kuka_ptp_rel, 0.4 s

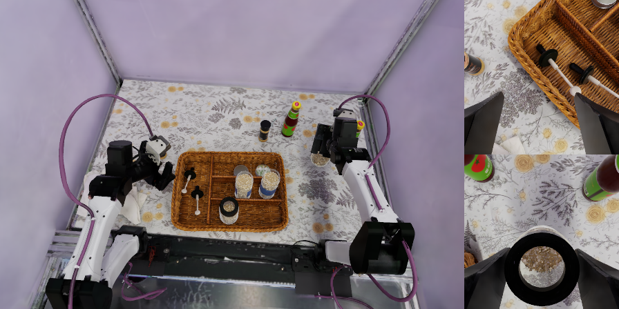R joints 2 77 58 -27 8 8, 360 -311 160, 71 -10 -69, -15 -99 -1, 66. L joints -1 46 42 -38 32 24, 232 232 171, 63 -52 -58, -63 -77 1, 75. Camera -156 2 990, 49 2 -87, 6 -100 2

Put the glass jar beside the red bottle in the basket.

R: PTP_REL {A1 4.34, A2 -10.45, A3 -3.22, A4 -7.36, A5 -0.81, A6 -0.47}
R: GRIP(25.4)
L: GRIP(76.0)
